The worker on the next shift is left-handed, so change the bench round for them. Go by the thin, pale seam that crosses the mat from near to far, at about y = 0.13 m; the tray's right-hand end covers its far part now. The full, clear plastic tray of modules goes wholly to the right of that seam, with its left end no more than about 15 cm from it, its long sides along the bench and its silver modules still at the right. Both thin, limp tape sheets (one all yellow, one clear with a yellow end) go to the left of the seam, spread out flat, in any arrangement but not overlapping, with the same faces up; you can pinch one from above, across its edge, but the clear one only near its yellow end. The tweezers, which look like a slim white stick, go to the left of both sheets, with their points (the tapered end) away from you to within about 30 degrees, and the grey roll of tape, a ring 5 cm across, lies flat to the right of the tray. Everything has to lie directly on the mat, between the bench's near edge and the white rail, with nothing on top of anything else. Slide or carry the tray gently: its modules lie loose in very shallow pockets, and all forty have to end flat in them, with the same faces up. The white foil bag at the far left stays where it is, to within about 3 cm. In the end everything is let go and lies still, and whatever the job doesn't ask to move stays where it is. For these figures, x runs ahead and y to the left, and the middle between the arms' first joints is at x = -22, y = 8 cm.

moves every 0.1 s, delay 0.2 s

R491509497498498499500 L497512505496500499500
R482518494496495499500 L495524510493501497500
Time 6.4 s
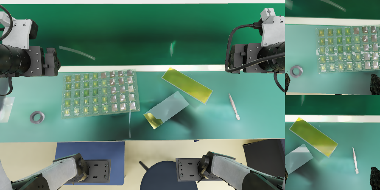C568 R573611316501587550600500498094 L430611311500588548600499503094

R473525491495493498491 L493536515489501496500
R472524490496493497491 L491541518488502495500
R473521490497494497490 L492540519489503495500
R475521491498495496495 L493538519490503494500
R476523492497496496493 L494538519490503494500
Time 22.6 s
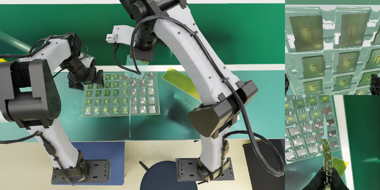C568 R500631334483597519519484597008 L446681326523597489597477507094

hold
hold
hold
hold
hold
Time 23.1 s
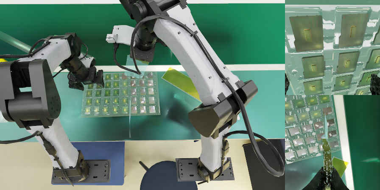C568 R500631334483597519519484597008 L446681326523597489597477507094

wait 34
L489491500
L479483500
R494501501501500501493 L471474500
R488501502502499502493 L466469498
R475503505503499505493 L463471494499503500500
R462504509505498508493 L462476490498504500500
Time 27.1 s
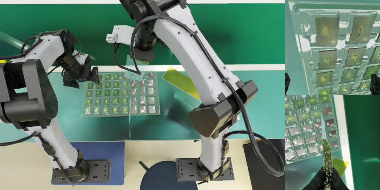C568 R500630334483597519519484597008 L439675327523597491597478509094

R452505513507499510493 L459485487498505500500
R448508516507499512493 L457491486498505500500
R447508517507500513493 L456496487499505501500
R446507518507500514493 L456498488499505501500
R444506518507499515493 L456501489499505501500
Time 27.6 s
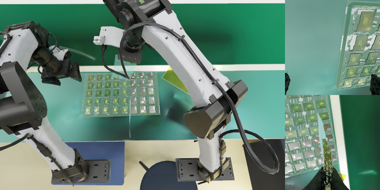C568 R487632336476594525517479596008 L422667325522597493597479510094

R442506517507499515493 L456503490499505500500
R442504517507498516493 L456506490498505500500
R442503516507498516493 L457510489497506499500
R442502516507498516493 L458513489496506499500
R441502516508498516493 L458513489496506499500
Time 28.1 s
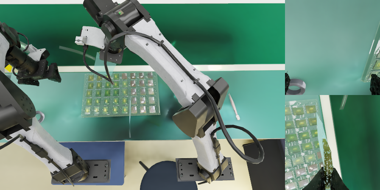C568 R470635339465588531518474595008 L403663322518598498598482509094

R442502516507498516493 L457512489496505498500
R443501515507498516493 L458512489496505498500
R457499512505499513493 L472513490496505497500
R471498508503499510493 L477514489495505497500
R481496505502499508493 L480514490495505497500
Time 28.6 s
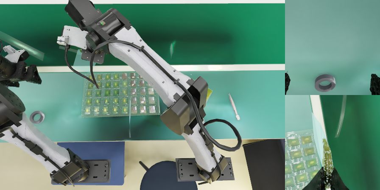C568 R454637343454581537519469593008 L385662320516599499598484509094

R484496505502499507493 L478514492496504497500
R485498504501499507493 L482516491496503497500
R486498503501499506493 L486516491495503496500
R488500502500499505493 L489516493495503496500
R491502501500500503493 L489516494496503496500
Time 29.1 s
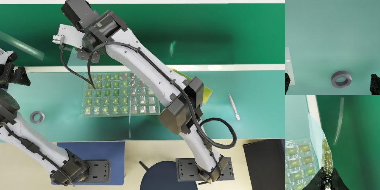C568 R451635344451578538521468592008 L378661318515599499599485507094

R494503500 L490517493496503496500
R497501499 L491517492496503496500
L491517494496503497500
L492517494496503496500
R502501500 L492517494496502496500
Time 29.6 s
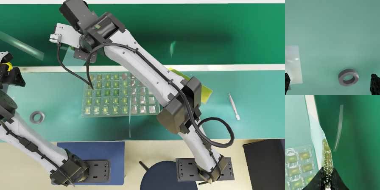C568 R448636345448576538522469592008 L374661318515599499599485506094

R502501500 L495517494496502496500
R502501500 L498518494495502496500
R502502500 L500518495495502496500
R502501500 L500518496496502496500
R502501500 L500518496496502496500
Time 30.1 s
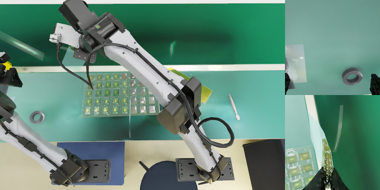C568 R448636345448576538522469592008 L372661317515599499599485506094

R502501500 L500518496496502496500
R502501500 L500516496496502497500
R502501500 L500509497498501498500
R502501500 L499502498
R502501500
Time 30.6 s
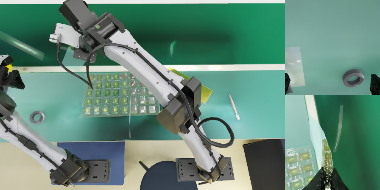C568 R448636345448576538522469592008 L372665317518598495598482505094

R502501500
R502501500
R502501500
R502501500
R502501500
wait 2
R494512500
R487523501501500500493
R481531494499499499493
R473532486498498499493
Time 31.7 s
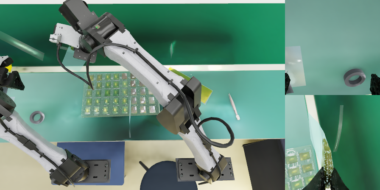C568 R448638344449577537521469593008 L371665316518598495598482505094

R469522477498497500493
R471518471497498499493
R474517470497498498493
R478521470496499497493
R481526471495500496493
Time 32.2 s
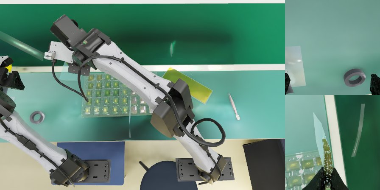C568 R439648333450581530514474596008 L371665316518598495598482505094

R483527470495500495493
R485530469495500494493
R486533468494500493493
R486535468495501493493
R487536469495501493493
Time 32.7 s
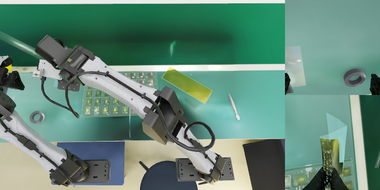C568 R431655320451584523509479597008 L371665316518598495598482505094

R488535470495501493493
R488536471496501493493
R489536472496501493493
R488534473497501494493
R492520483498502496493
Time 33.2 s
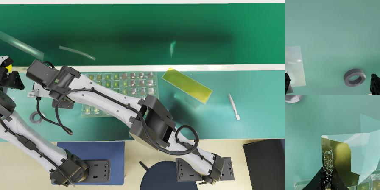C568 R426669307458589515505485599008 L371665316518598495598482505094

R492516486499502498493
R492513488500502498493
R492515488
R492515489500502498493
R493513489
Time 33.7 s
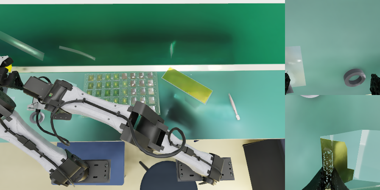C568 R424677299462592512504489599008 L371665316518598495598482505094

R494510492500502499493
R495507494
R495508494
R495508493501501499493
R495509493
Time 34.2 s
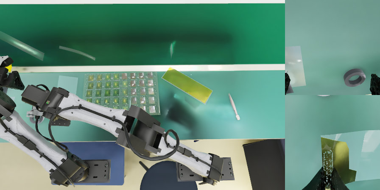C568 R422680295463592510504491599008 L371665316518598495598482505094

R495510493501500498493
R495509495
R496506497
R499503499
hold
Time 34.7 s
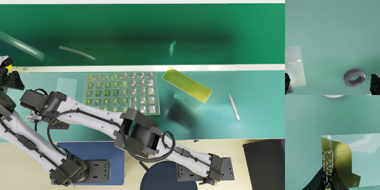C568 R421683293464593509503491600008 L371665316518598495598482505094

hold
hold
hold
R500502499
R501502499
hold
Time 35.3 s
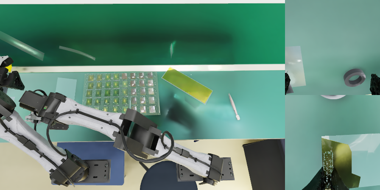C568 R421683293464593511504490599008 L371665316518598495598482505094

hold
hold
hold
hold
R500500500499500500523
R500500500499500500523
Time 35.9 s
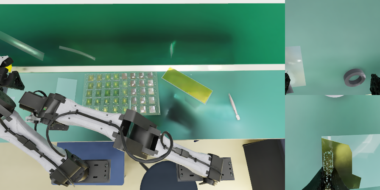C568 R421683293465593511504490599008 L371665316518598495598482505094

R500500500500500500518
hold
hold
hold
R506491502
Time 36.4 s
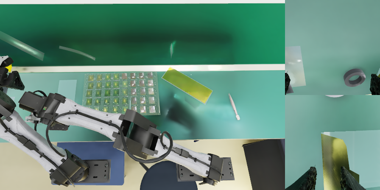C568 R421683293465593511504490599030 L371665316518598495598482505094

R511483505
R518475508
R521461509
R526448515501500505500
R530444519501500506500
R534452521500507506500
R533461521499513506500
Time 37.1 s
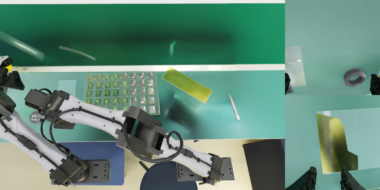C568 R431679295470595511506491599030 L371665316518598495598482505094

R533472519498518506500
R532477520497522506500
R532477522498525507500
R532476524498527508500
R532475524499527508500
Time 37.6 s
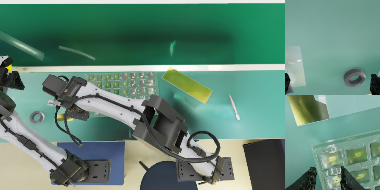C568 R448676302476596512527495596030 L371665316518598495598482505094

R532476525499528508500
R533477525500528507500 L513501501
R535479524500528506500 L526502502499500500500
R536480525500528506500 L535501505
R536481525500528505500 L536496515504500503500
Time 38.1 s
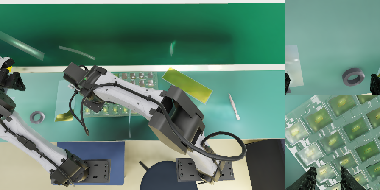C568 R463675309481597513558500582030 L375668313522597491597478506094

R537481526500529505500 L535494518505499504500
R538482525500529504500 L534496517506498504500
R540484523500528503500 L534499516505497503500
R541484522499528502500 L535500515505497503500
R542485520499528502500 L535499517505497503500
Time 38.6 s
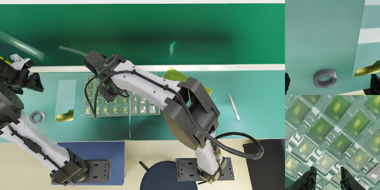C568 R477674318486598515583503556030 L393668315523596487597477504094

R543486520499528501500 L537499516505497503500
R546487517498528500500 L537499517505497502500
R546487517497527500500 L538500516505496502500
R547488515496527499500 L537500516505496502500
R547488514496527499500 L538500515505496501500
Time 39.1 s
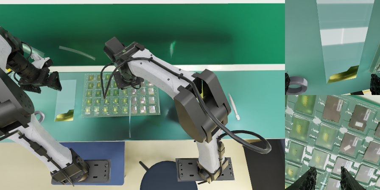C568 R491674328491598515597506524030 L410669317523596486597478504094

R545488514496527499500 L539499516505496501500
R544489515496527499500 L539500516505496501500
R543489517496527500505 L540500516505496501500
R542491517496527499505 L541500516505496500500
R542496516494527499500 L539500516505496500500
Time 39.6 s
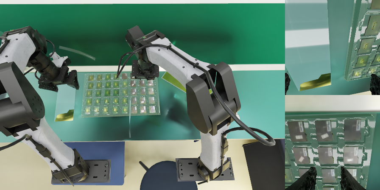C568 R508673336496599512599505489032 L427670319523596484597478504094

R539501512493525499500 L535499515505496500500
R530502506493519499500 L525499514505496500500
R525501502493516499500 L514498512506496500500
R520499502494514499500 L505497511506497500500
R519498502495512499500 L501496511506498500500
